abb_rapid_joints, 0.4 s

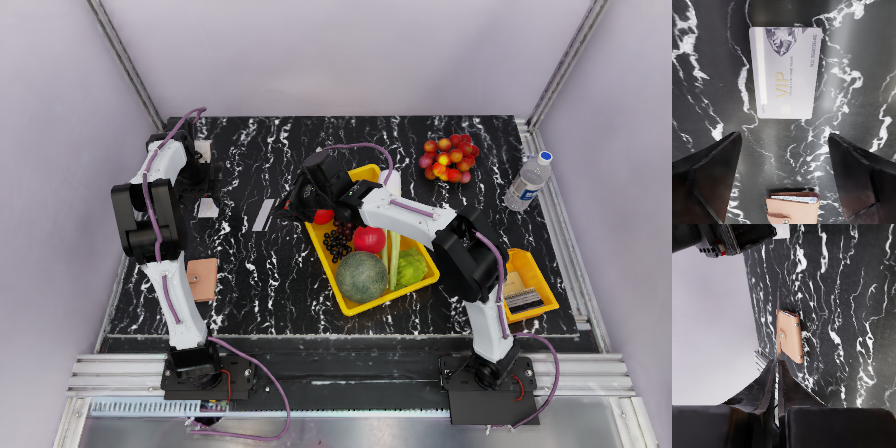R joints 47 118 90 -8 -15 70, 332 163 158, 35 76 -56, -8 -57 -82, 0. L joints 9 124 99 -53 1 8, 429 380 51, 21 3 -98, 1 -100 -2, 71. Camera -172 14 963, 50 1 -86, 0 -100 -1
T_ROB_R: MoveAbsJ [47.0,118.1,90.5,-8.0,-15.4,69.8], vmax, fine, tool0;
T_ROB_R: g_MoveTo 0.5;
T_ROB_L: MoveAbsJ [8.8,124.1,99.5,-53.0,0.7,8.4], vmax, fine, tool0;
T_ROB_L: g_MoveTo 70.9;

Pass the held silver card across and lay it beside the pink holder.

T_ROB_R: g_MoveTo 0.0;
T_ROB_L: MoveAbsJ [7.6,121.0,98.3,-55.3,0.7,7.3], vmax, fine, tool0;
T_ROB_L: g_MoveTo 71.7;
